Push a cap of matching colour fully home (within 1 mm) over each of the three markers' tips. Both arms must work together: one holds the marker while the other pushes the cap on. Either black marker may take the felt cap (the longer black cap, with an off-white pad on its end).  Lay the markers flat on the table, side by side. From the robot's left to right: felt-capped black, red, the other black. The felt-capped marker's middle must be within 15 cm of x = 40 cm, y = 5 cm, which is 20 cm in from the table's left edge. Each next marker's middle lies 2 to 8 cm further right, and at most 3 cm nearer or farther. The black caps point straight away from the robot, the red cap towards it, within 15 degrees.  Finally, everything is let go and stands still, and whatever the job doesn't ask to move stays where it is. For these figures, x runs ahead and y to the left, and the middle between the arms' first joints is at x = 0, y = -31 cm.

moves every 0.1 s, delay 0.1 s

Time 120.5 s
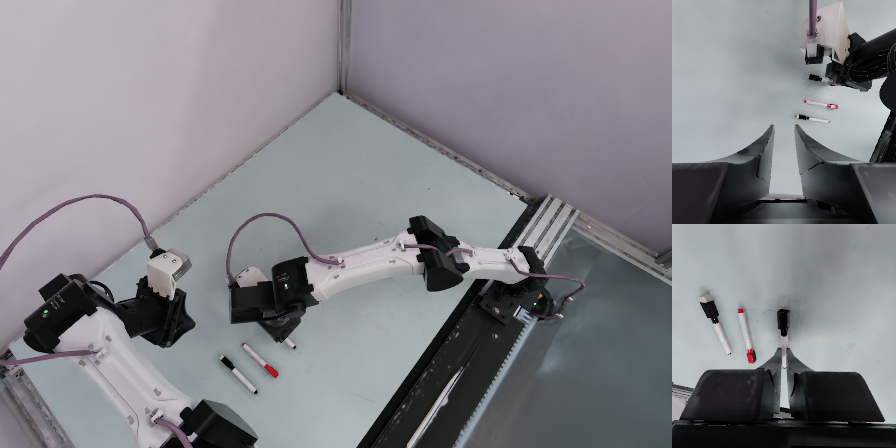C559 R466699305468595506562516576008 L426667306537578550587488453029

R496504495494500501493 L500498501
R498504495495500501493 L500498501
R498499496495500501493
R498499496495500501493
R499499496496500500493
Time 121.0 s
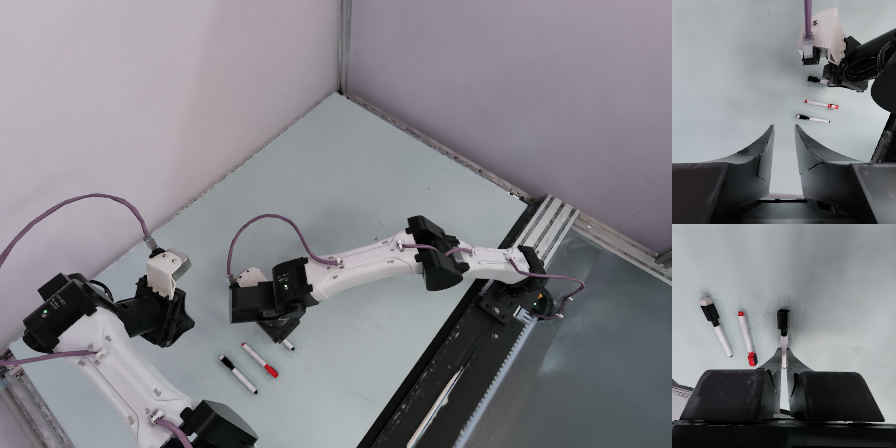C559 R465700305468594505563518576008 L426667306537578551588489453029

R500499496496500500493
R500500497496500500493
hold
hold
R499497500
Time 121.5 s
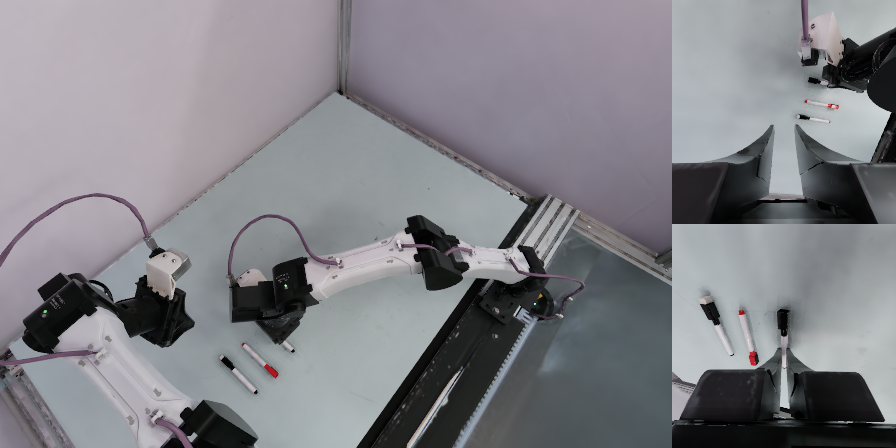C559 R465701304468595501563520575008 L426667306537578551587489453029

R499496500
R499497500
R499497500
R499497500
R499497500501499501514
R499496500501499501505
R500496500501499501509
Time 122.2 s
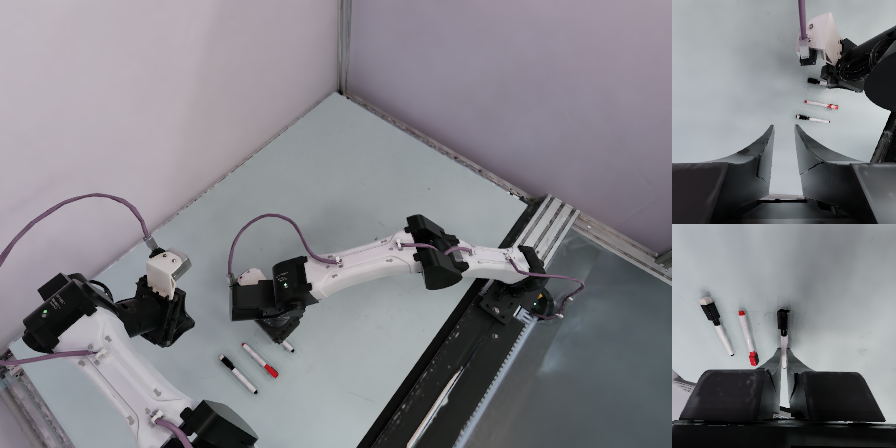C559 R465701304468595501563521574012 L426666306537578551587489453029

R500495500
R500492501501500501516
R501490501501500501514
R502487501501500500510
R504483501
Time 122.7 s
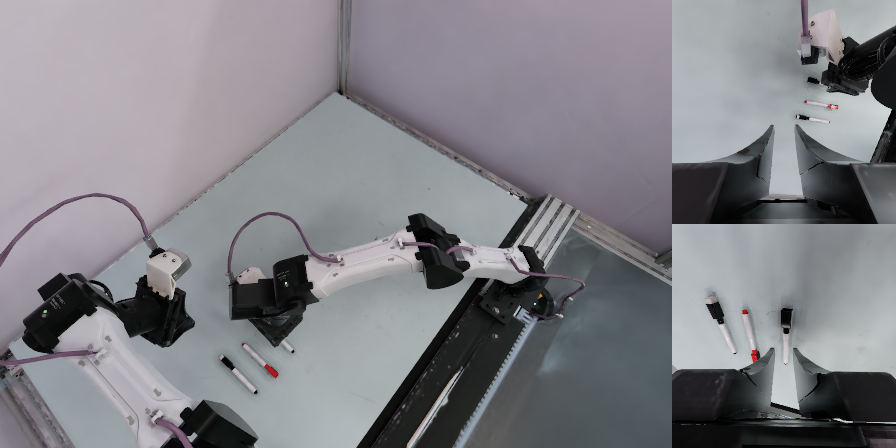C559 R465699304467594500563522574030 L426666306537578551587489453029

R509474503
R512467503
R513463504
R510472503
R512481504
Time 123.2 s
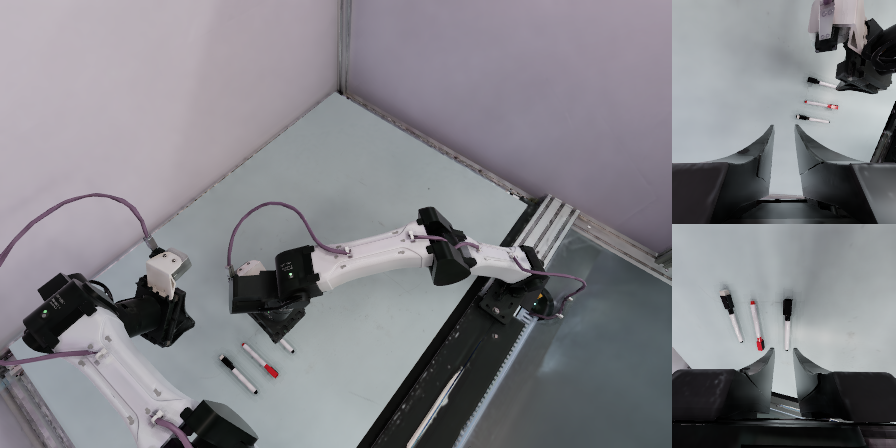C559 R467690304466594500563523574030 L426666306537578551587489453029

R513488504
R514491504501500497500
R515492504501500497500
R514494504501500497500
R513497503501500496500
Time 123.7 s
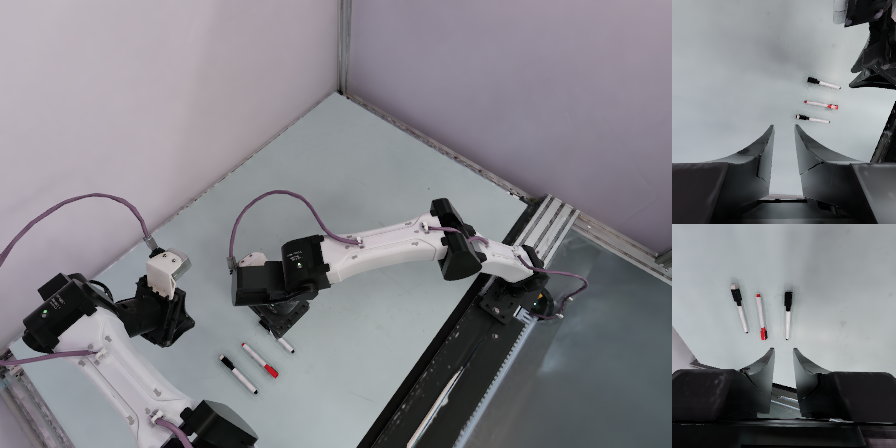C559 R469683304464593500562524574030 L426666306537578551587489453029

R512499503501500496500
R512499502502500496500
R512500502502500496500
R511501502501500496500
R509503503501500496500
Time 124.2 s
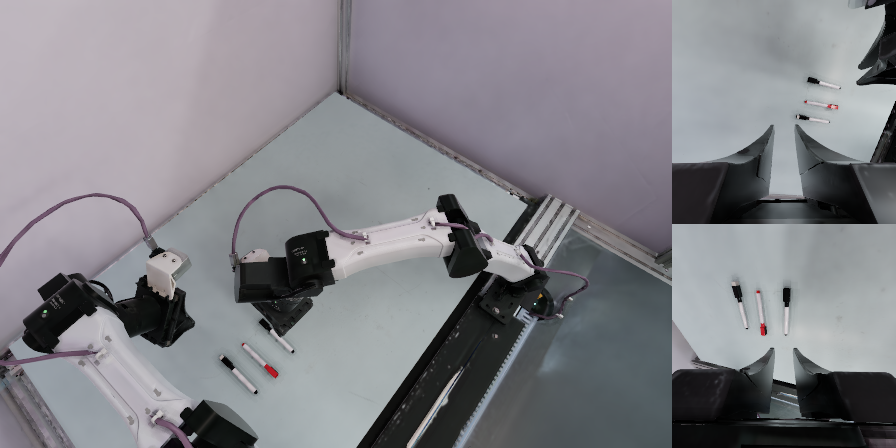C559 R470680305464593500562524574030 L426666306537578551587489453029

R508505503501500496500
R508507502501500496500
R508506502501500496500
R507506501501500496500
R505503501
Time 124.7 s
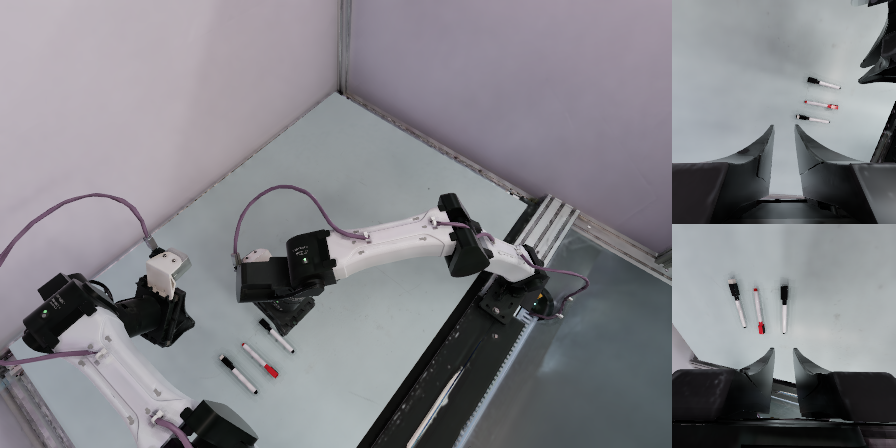C559 R472681305466594500563523574030 L426666306537578551587489453029

R502502500
hold
hold
hold
hold
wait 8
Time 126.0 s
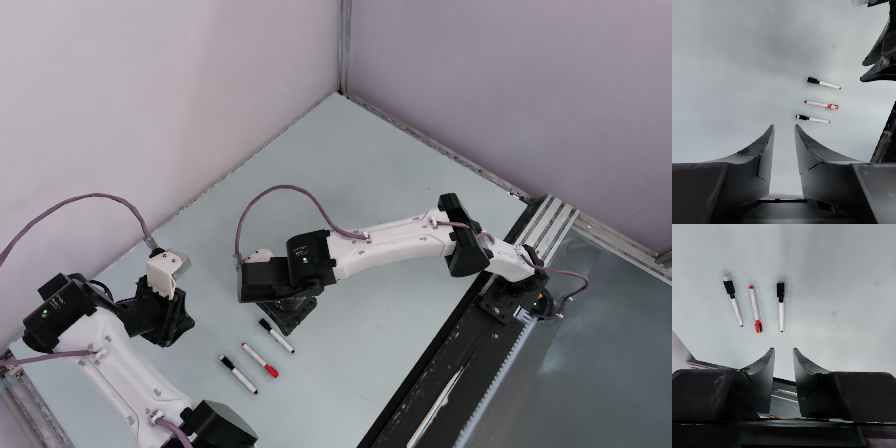C559 R473681305468595500563521574030 L426666306537578551587489453029

hold
R500502501
R500502500
hold
hold
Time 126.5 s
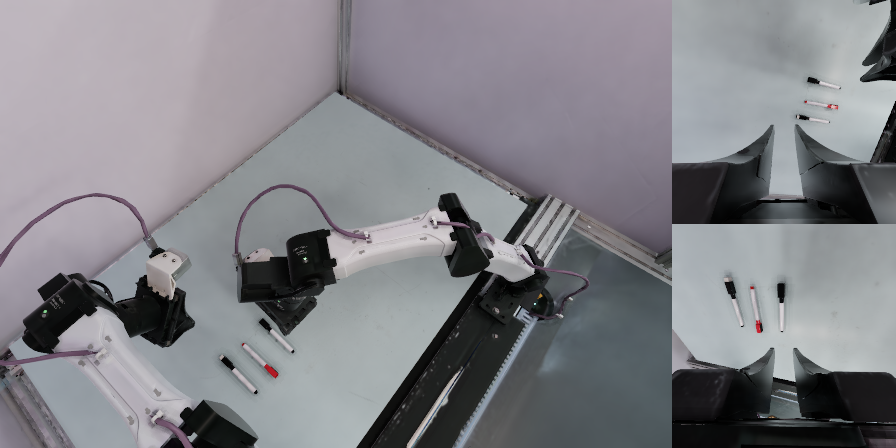C559 R473681305467594501563521574030 L426666306537578551587489453029

R500502500
R500502501
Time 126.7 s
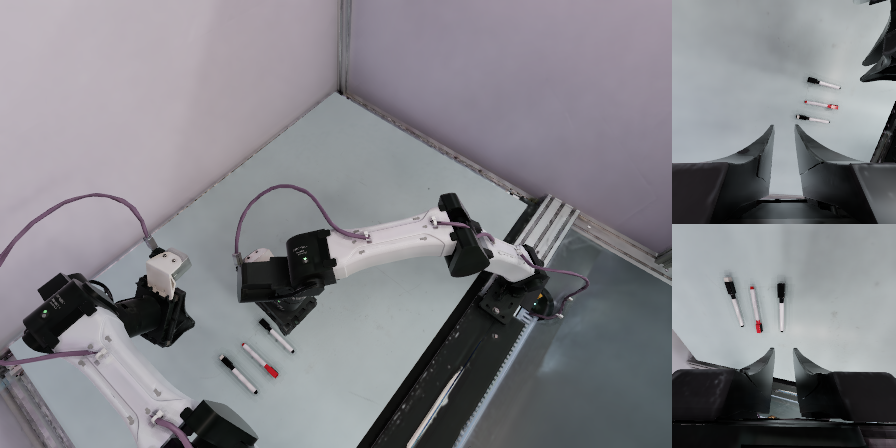C559 R473681305467594501563521574030 L426666306537578551587489453029

done
